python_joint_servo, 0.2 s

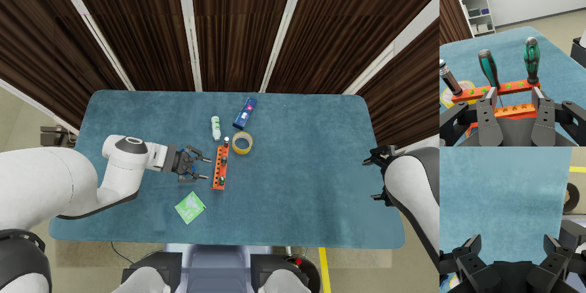R joints -9 -28 -17 -144 -9 117 23, 352 -435 300, 0 0 -100, -100 -3 0, 85. L joints 12 15 -13 -140 -72 112 116, 414 39 141, -11 -91 -41, -97 18 -14, 48. Camera 242 -18 848, 34 1 -94, 2 -100 0
right.servo_j([-0.155, -0.488, -0.303, -2.522, -0.163, 2.046, 0.409])
right.gripper.move(0.085)
left.servo_j([0.215, 0.255, -0.235, -2.450, -1.261, 1.957, 2.029])
left.gripper.move(0.048)

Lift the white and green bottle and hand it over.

left.servo_j([0.144, 0.255, -0.249, -2.372, -1.179, 2.132, 2.058])
left.gripper.move(0.050)
